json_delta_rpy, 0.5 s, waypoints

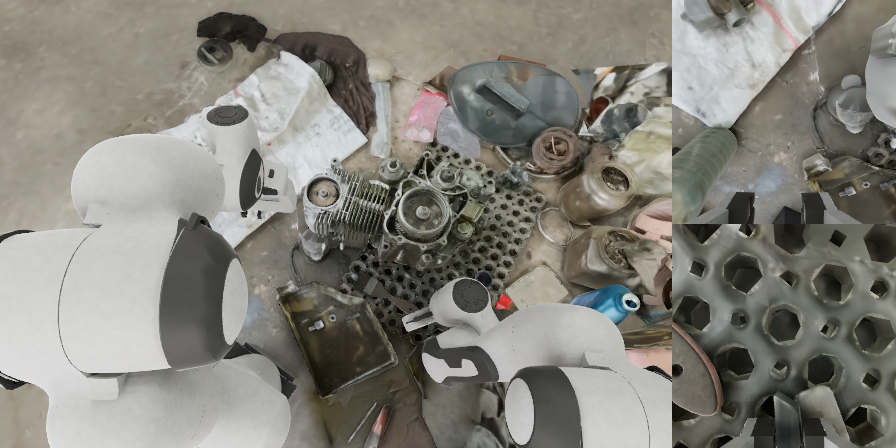R 398 -4 32, 0 0 -100, 81 -58 0, 14. L 303 476 254, -23 -13 -97, 49 -87 0, 26. Camera 145 140 1113, 27 18 -95, 57 -82 0

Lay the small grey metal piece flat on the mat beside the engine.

{"right": {"position": {"x": -0.1, "y": 0.1, "z": 5.7}, "rotation": {"roll": -0.1, "pitch": 0.5, "yaw": -0.4}, "grip": 0.45}, "left": {"position": {"x": 0.1, "y": -0.1, "z": 0.0}, "rotation": {"roll": -0.1, "pitch": -0.1, "yaw": 0.0}, "grip": 0.35}}
